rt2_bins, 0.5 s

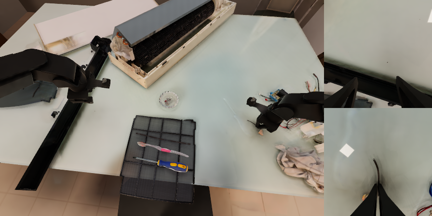R 459 -389 12, 0 2 -100, 69 -72 -1, 3. L 544 305 116, 22 1 -98, -97 -5 -22, 60. Base. Camera 216 27 582, 50 0 -87, 0 -100 0

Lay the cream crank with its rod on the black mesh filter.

0 115 152 164 122 134 144 255 128 128 128 128 128 128 102 128 128 128
